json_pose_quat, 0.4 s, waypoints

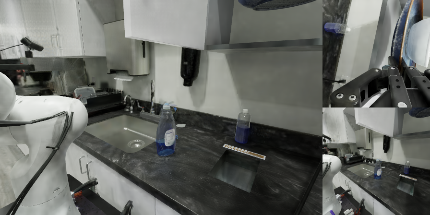R 363 -488 720, 87 31 -39, 36 15 92, 9. Camera -118 -450 558, 80 53 -27, 56 -83 1
{"arm": {"position": [0.363, -0.488, 0.720], "rotation": [0.322, 0.473, 0.686, 0.450], "gripper": 0.009}}

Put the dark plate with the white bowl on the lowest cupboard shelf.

{"arm": {"position": [0.528, -0.449, 0.706], "rotation": [0.336, 0.508, 0.662, 0.437], "gripper": 0.000}}
